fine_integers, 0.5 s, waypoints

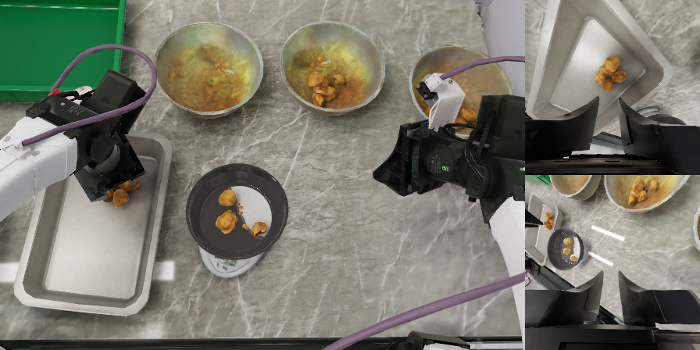R 292 -260 161, 54 49 -69, 39 -87 -32, 30. L 294 162 71, 23 14 -96, 52 -86 0, 37. Camera 3 -10 848, 37 -8 -93, -2 -100 8
29225,-25965,16065,-25100,-3637,-9043,2952,29442,16173,7120,-29309,-8158,-4030,3693

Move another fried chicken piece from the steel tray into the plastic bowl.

29236,-25959,16090,-25111,-3627,-9028,3048,29447,16219,6342,-29210,-8453,-3909,3799
